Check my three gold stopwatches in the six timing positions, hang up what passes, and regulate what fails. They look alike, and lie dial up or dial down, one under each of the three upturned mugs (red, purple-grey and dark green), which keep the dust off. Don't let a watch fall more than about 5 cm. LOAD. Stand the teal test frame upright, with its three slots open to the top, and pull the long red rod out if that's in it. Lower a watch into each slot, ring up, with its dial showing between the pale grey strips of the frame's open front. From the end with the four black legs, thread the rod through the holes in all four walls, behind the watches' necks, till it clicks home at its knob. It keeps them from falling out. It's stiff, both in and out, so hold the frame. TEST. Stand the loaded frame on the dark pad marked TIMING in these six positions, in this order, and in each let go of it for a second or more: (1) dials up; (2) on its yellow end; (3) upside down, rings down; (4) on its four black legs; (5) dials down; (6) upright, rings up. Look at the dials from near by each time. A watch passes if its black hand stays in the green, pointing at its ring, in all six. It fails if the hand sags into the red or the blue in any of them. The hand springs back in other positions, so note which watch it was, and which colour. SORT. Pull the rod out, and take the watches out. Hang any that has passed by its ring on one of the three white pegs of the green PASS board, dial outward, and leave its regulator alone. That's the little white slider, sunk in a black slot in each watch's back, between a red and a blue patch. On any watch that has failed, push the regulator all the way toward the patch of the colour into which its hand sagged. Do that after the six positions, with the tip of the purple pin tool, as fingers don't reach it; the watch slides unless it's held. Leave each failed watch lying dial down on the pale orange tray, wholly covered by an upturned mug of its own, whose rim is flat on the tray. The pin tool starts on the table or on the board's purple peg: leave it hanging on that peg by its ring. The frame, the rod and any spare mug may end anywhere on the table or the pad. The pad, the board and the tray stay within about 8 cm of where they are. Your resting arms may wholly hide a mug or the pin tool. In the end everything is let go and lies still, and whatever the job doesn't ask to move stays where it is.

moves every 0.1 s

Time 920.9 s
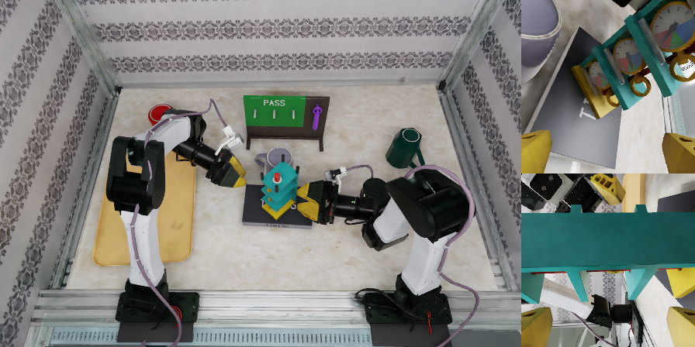C558 R512714357403507522507600500075 L478714372583546469508435424073

R492502502499494501500
R492501500499493501500
R492501498499493501500
R489502496498491502500
R487502495498490502500
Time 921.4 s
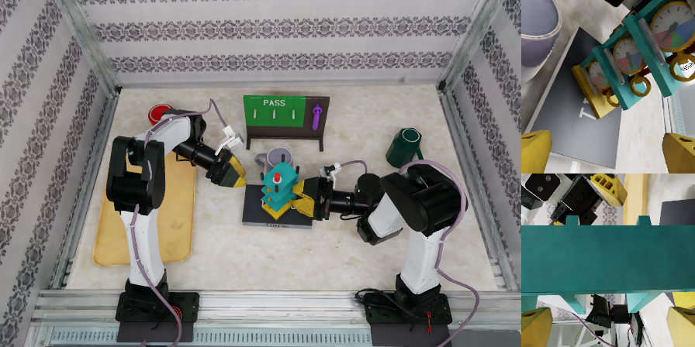C558 R509715359402506518507600501075 L478714372583546469508435424073

R486501495498491502500
R488498495499492502500
R489498495499493502500
R490499495498493502500
R492499495498494501500
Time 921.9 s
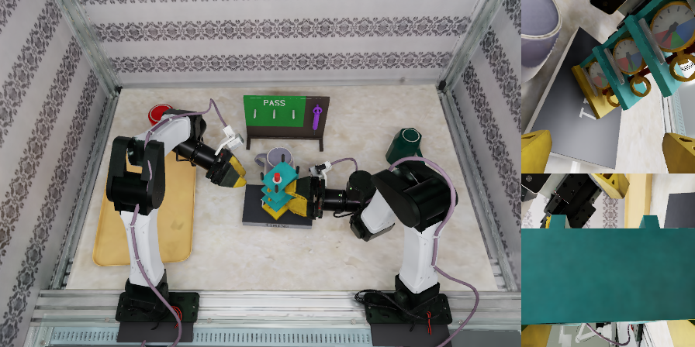C558 R505715359401505512506600501075 L478714372583546469508435424073

R492499495498494501500
R492499495498494501500
R494500495497495501500
R496502495497496501500
R498503495496496500500
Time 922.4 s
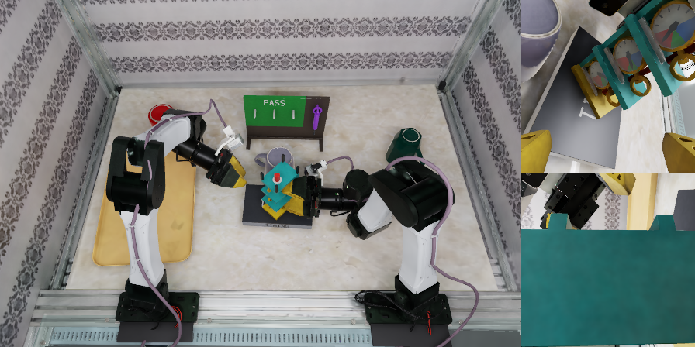C558 R503714359401504510505600502075 L478714372583546469508435424073

R499502496497496501500
R499500496498496501500
R499500496498496501500
R499498497499497501500
R499498498
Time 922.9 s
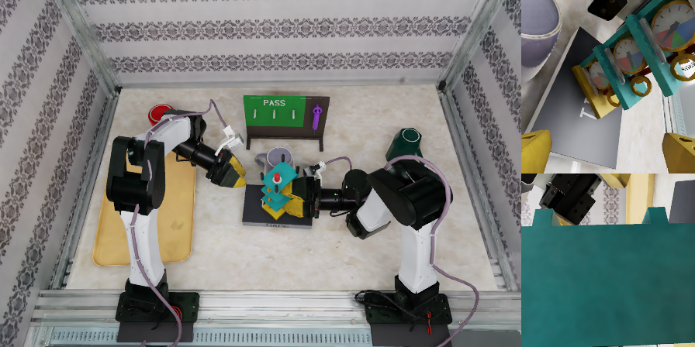C558 R502715358400505507505600499075 L478714372583546469508435424073

R500498499
hold
hold
hold
hold
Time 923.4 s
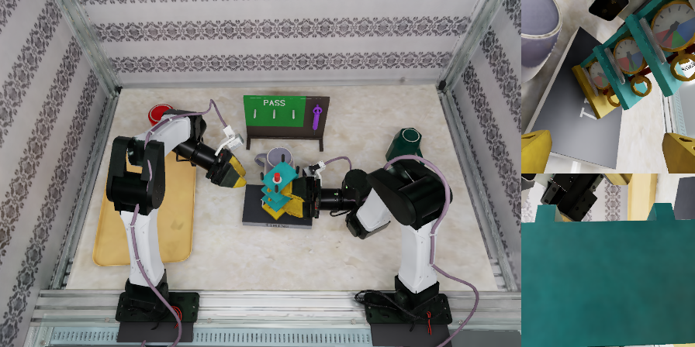C558 R502715357400504506504600500075 L478714372583546469508435424073

hold
R500500501500501500466
R500500501500501500466
R500500500500501500483
R500502500499501499484
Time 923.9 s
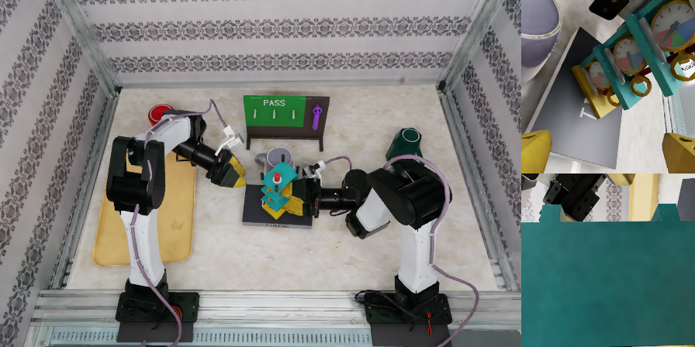C558 R502714358400503506503600501058 L478714372583546469508435424073

R500502500499501499484
R500502500499501499484
hold
hold
hold
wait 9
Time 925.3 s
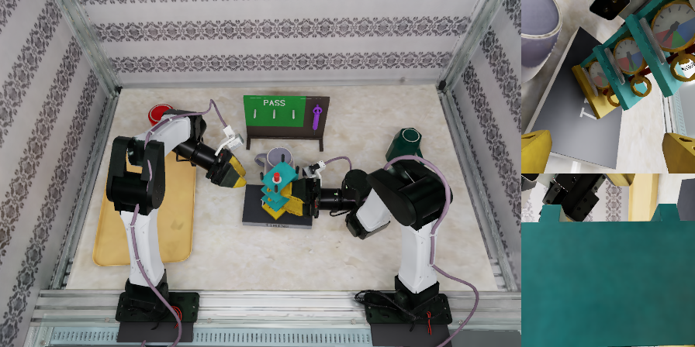C558 R502714358400504506504600501058 L478714372583546469508435424073

hold
R501486500500500502490 L491497497502496505500
R501471499500500504490 L483494495504493510500
R501470499500500504490 L484492496504493510500
R500468500504501502490 L480488501507491512500
R498468502508503499490 L475491502507489514500
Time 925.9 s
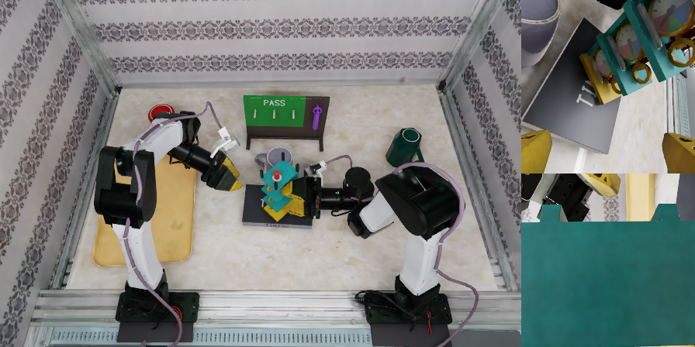C558 R503712357400507507506600494058 L475712369581553475516439423073

R498469503510504496490 L470493498506486517500
R498472504513505495490 L469491499507485518500
R498478505513506492490 L469491500508485519500
R498481507513507490490 L468492501507485519500
R497480509514507488490 L467494500507485520500
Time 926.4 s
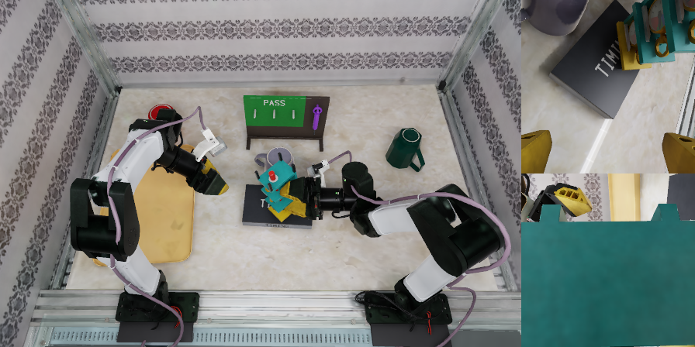C558 R503709355403520514520598495058 L464707365571570492540451422073

R496477511516508487490 L466494500507484520500
R494477514518509486490 L475497502505488515500
R494477515519510484490 L484499505503492509500
R494478517520511483490 L490503507501495505500
R495479519519512482490 L493503507501497503500
